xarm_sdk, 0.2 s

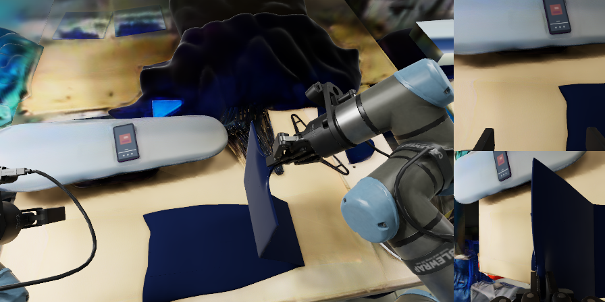R 395 -127 490, 18 60 -78, -1 -79 -61, 9. L 379 378 430, 48 -2 -88, -2 -100 1, 87. Camera 77 26 1013, 57 -9 -82, -16 -99 0
right.set_servo_cartesian([395.3, -127.1, 490.5, -142.0, -8.0, -6.9])
right.set_gripper_position(88)
left.set_servo_cartesian([378.5, 377.7, 429.9, 179.1, -28.5, -0.9])
left.set_gripper_position(848)

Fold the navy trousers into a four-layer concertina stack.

right.set_servo_cartesian([395.1, -154.8, 534.7, -138.0, -7.2, -7.3])
right.set_gripper_position(0)
left.set_gripper_position(849)
